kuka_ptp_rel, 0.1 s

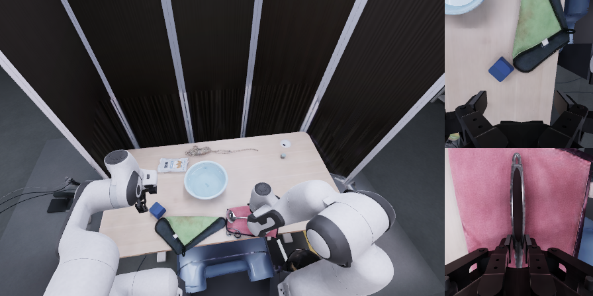R joints 18 4 19 -160 -8 163 80, 334 -151 43, 0 -2 -100, -100 4 0, 15. L joints -1 -40 1 -153 1 113 44, 330 361 304, 0 1 -100, -99 -15 0, 85. Camera -59 37 1149, 62 -2 -78, -3 -100 0

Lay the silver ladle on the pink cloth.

R: PTP_REL {A1 0.11, A2 -0.07, A3 -0.09, A4 0.00, A5 -0.63, A6 -0.15, A7 0.66}
R: GRIP(36.4)
